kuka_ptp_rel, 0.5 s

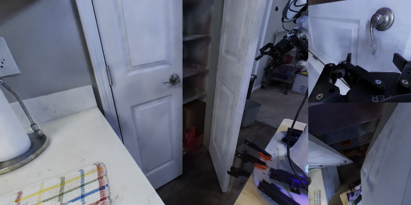R joints -40 19 -33 -115 51 99 -51, 318 -428 87, 53 47 -70, 48 51 71, 87. Camera 74 608 319, 69 -58 -44, -67 -74 -7

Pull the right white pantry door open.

PTP_REL {A1 -0.49, A2 0.10, A3 0.46, A4 0.28, A5 -0.28, A6 -0.42, A7 0.08}
